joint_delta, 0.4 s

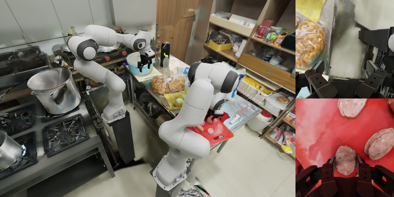R joints 16 25 -9 -132 9 157 91, 519 -274 31, 1 0 -100, -69 73 0, 39. L joints 0 -40 1 -154 1 113 45, 330 335 314, -1 0 -100, -100 0 1, 85. Camera -389 -502 976, 49 55 -67, 74 -67 0

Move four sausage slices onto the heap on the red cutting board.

R549413488460463451543499
